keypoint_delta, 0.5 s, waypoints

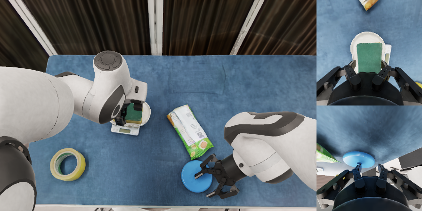R 152 818 66, -62 71 -34, 52 4 -86, 56. L -124 812 325, 0 100 -1, -12 -1 -99, 80. Camera 848, 0 92 39, 100 0 0

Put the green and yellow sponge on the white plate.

R497503503497498503503499496 L500501503501500499501500499
